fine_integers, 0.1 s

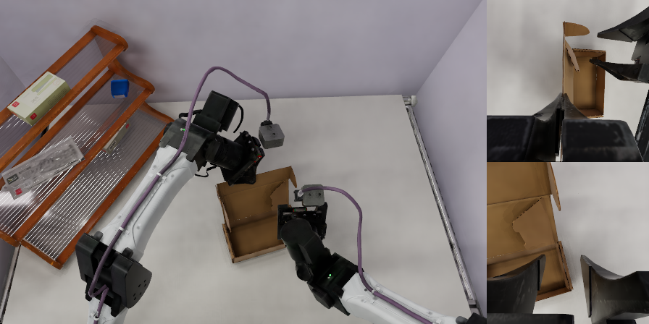R 339 -136 104, 90 -3 -44, -1 -100 4, 54. L 402 -32 176, 2 -71 -71, -95 -24 21, 1. Camera 58 13 918, 46 -3 -89, -4 -100 1
33871,-13568,10411,26293,235,16429,5395,40213,-3166,17616,19917,-14171,6120,149

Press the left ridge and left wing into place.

33739,-13788,9548,28093,3808,16083,4398,40215,-3161,17605,19896,-14182,6097,0
